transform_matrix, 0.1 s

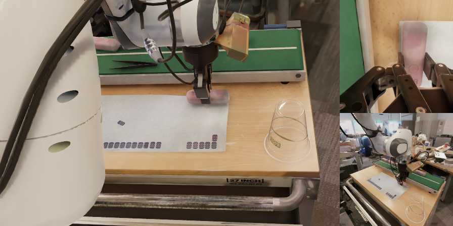R 554 -65 25, 0 1 -100, -100 -1 0, 30. Camera -120 -195 697, 66 22 -72, 15 -98 -16
matrix: 0.007 -1.000 -0.004 0.554 -1.000 -0.008 0.005 -0.065 -0.005 0.004 -1.000 0.025; gripper: 0.030

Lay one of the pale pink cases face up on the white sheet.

matrix: 0.007 -1.000 -0.003 0.558 -1.000 -0.007 0.005 -0.066 -0.005 0.003 -1.000 0.021; gripper: 0.043
